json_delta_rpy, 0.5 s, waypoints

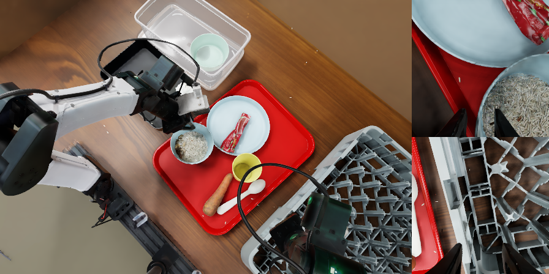R 238 -171 151, 16 -3 -99, -23 -97 0, 33. L 292 199 53, 31 -43 -85, -56 -80 20, 23. Camera 142 4 772, 20 18 -96, 70 -72 1

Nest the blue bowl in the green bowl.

{"right": {"position": {"x": -0.1, "y": 0.1, "z": 0.1}}, "left": {"position": {"x": -0.8, "y": 0.1, "z": -4.2}, "rotation": {"roll": 0.0, "pitch": 1.5, "yaw": 0.5}}}
